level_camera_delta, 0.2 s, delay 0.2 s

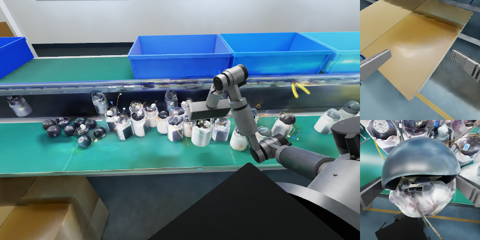R 104 539 595, -6 91 40, 99 -1 16, 85. L -620 803 124, -45 67 59, 82 4 58, 92. Base. Head -35 41. Camera 761, 0 66 76, 100 0 0

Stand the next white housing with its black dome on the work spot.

R492495498500497501459 L500500500 B500500502 E500500
